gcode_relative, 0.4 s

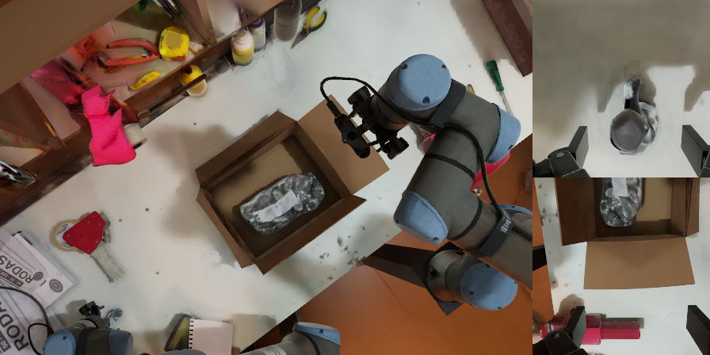R 466 -197 514, 0 0 -100, 100 -3 0, 84. L 485 658 32, -1 0 -100, 100 1 -1, 78. Camera 430 92 1373, 10 -7 -99, -59 -81 0

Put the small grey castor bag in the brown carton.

T1 G91 G1 X0.0 Y0.0 Z0.0 A0.0 B0.0 C0.0 S84.6
T2 G91 G1 X-0.5 Y-0.4 Z-4.7 A0.0 B0.0 C0.0 S75.2
